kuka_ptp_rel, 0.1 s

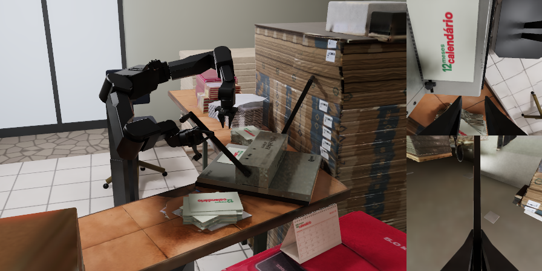R joints -62 48 91 -128 75 84 60, 456 -230 260, 96 -7 27, 8 100 -3, 7. L joints 103 -26 -114 95 92 -22 -70, 428 86 191, 1 1 -100, -100 -4 -1, 29. Camera 942 -1669 807, -32 88 -34, 94 34 0

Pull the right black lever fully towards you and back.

R: PTP_REL {A1 2.57, A2 -0.14, A3 -0.31, A4 0.88, A5 1.33, A6 -0.79, A7 2.35}
R: GRIP(0.0)
L: PTP_REL {A1 -1.17, A2 1.33, A3 -0.17, A4 -0.70, A5 -1.35, A6 0.04, A7 0.98}
L: GRIP(30.0)
